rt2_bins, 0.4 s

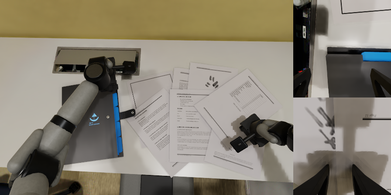R 370 -340 16, 0 1 -100, 80 60 0, 32. L 554 205 65, 0 0 -100, -98 -21 0, 85. Camera 259 10 801, 29 6 -95, 5 -100 -5

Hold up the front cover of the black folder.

0 128 128 128 128 128 128 165 128 128 128 128 128 128 12
